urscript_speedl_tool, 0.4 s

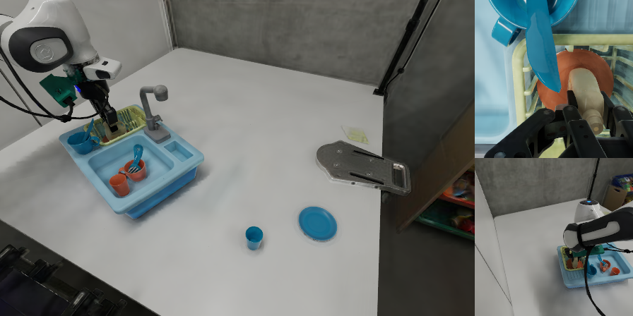R -395 459 598, 0 100 1, -72 -1 69, 28. Camera 567, 1 71 71, 100 -1 0

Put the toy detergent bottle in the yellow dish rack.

speedl(in_tool([0.000, -0.001, 0.001, 0.00, 0.00, 0.00]), a=5)
rq_move(254)
